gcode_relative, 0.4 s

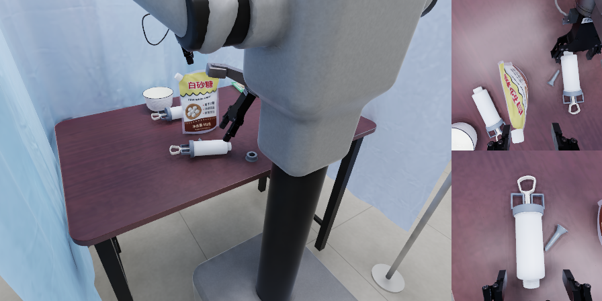R 227 68 74, 17 49 -85, 93 -37 -3, 70. L 369 104 260, -11 -24 -96, -90 43 0, 51. Camera -365 418 483, 71 -42 -57, -51 -86 1

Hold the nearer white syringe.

T1 G91 G1 X-5.5 Y5.3 Z-4.5 A-1.1 B0.1 C1.1 S70.2
T2 G91 G1 X0.0 Y0.0 Z0.0 A0.0 B0.0 C0.0 S50.5
